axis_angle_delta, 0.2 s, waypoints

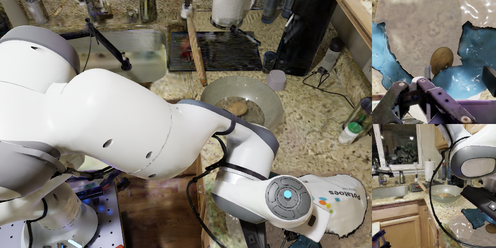R 569 -181 117, 33 17 -93, 5 98 19, 69. Camera 251 -358 863, 17 57 -80, 96 -29 0

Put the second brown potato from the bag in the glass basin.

position: 1.6 -1.2 -0.8; rotation: 0.66 -0.75 0.01 2.0; gripper: 6.9
